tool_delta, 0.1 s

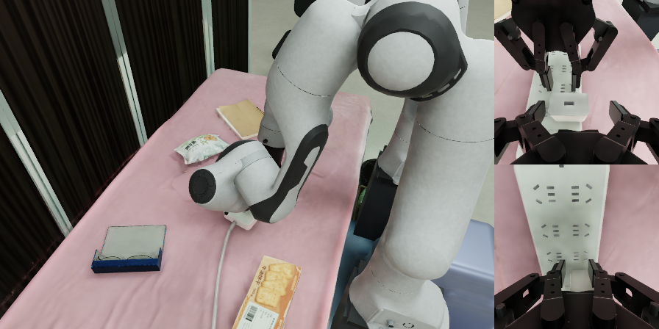R 42 767 692, -19 94 -29, 82 -1 -57, 32. L 34 753 637, 38 76 53, 83 -2 -56, 85. Camera 827, 0 69 72, 100 0 0

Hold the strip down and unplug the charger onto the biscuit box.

R499497502501500499500 L492491507501498502460
